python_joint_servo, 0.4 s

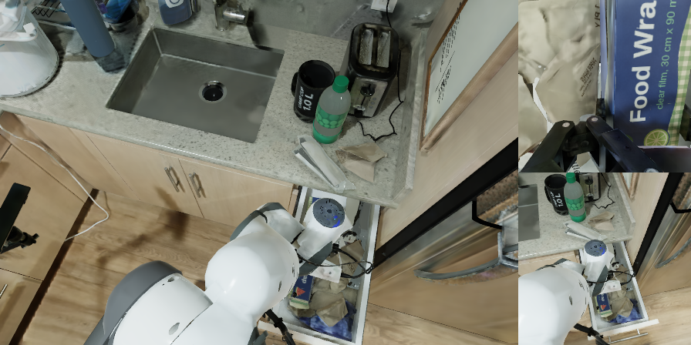R joints -8 33 -6 -119 5 153 -30, 565 -141 -95, 0 -1 -100, -21 98 -1, 65. Camera 274 -125 942, 39 20 -90, 46 -89 0
arm.servo_j([-0.144, 0.582, -0.099, -2.081, 0.089, 2.663, -0.531])
arm.gripper.move(0.065)

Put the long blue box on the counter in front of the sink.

arm.servo_j([-0.140, 0.541, -0.105, -2.111, 0.087, 2.649, -0.531])
arm.gripper.move(0.025)
